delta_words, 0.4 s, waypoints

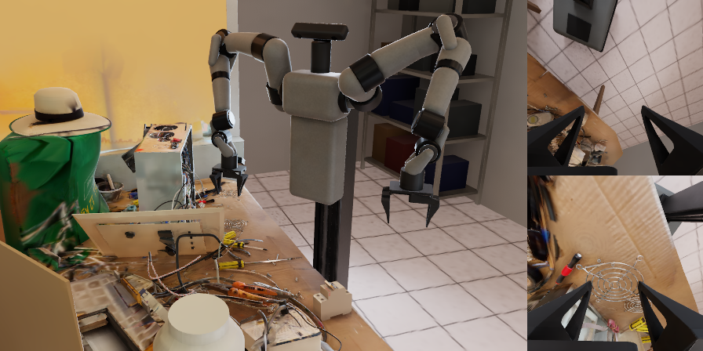R -120 654 1626, -4 100 -6, 96 2 -28, 72. L 361 543 1160, 0 100 0, 97 0 -25, 89. Base. Camera 713, 0 34 94, 100 0 0

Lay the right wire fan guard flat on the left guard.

R right 18 down 2 near 102 cw 7 tipright 1 close 41 L right 0 tipaway 0 B500500500
